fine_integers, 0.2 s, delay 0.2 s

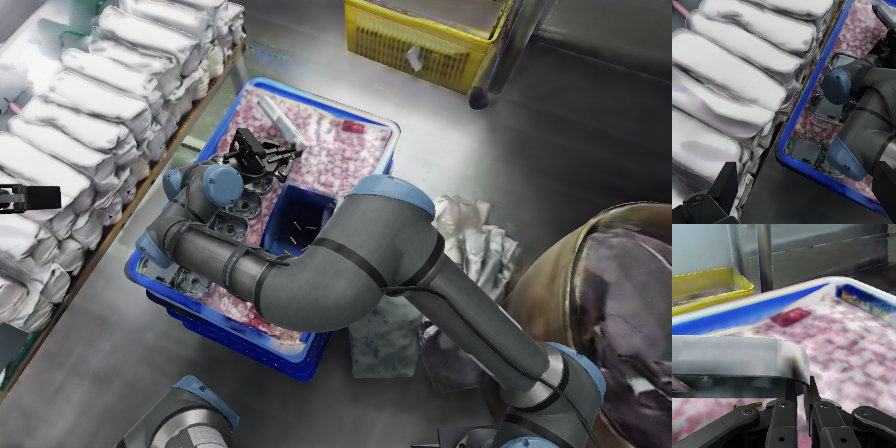R 703 34 35, 50 -78 -37, -84 -54 -2, 8. L 374 367 438, 48 1 -87, 0 -100 -1, 88. Camera 66 -24 979, 42 -3 -91, -5 -100 1
70294,3432,3542,19596,-10914,13376,751,37443,36711,43833,-30336,92,-7844,8759

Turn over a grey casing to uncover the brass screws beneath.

68883,1345,5970,22613,-14461,9559,0,37444,36713,43834,-30336,91,-7844,8760
